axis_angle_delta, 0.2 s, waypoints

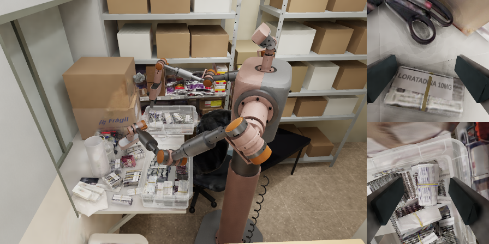R 701 -234 171, 21 4 -98, 16 -99 0, 56. L 712 73 26, 39 -43 -81, -52 -83 19, 72. Camera -23 995 981, 31 -77 -56, -93 -37 0

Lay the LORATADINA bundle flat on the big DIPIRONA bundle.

right position: -0.1 0.0 -0.2; rotation: 0.11 0.35 -0.93 0.4; gripper: 5.6
left position: -1.1 -1.5 0.1; rotation: -0.08 0.08 -0.99 4.6; gripper: 7.3
